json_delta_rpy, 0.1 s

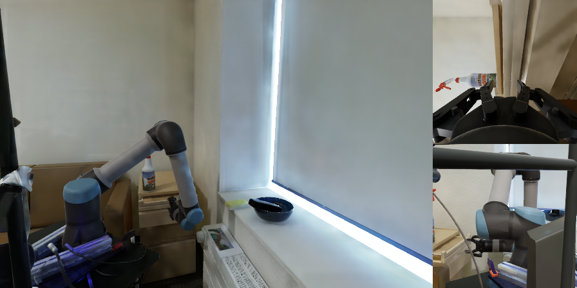R 556 35 -42, 51 86 0, 0 0 -100, 57. Camera -476 -811 530, 89 44 -14, 45 -89 1

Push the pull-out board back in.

{"arm": {"position": {"x": -3.4, "y": 5.8, "z": 1.3}, "rotation": {"roll": -1.3, "pitch": -1.3, "yaw": 1.9}}}
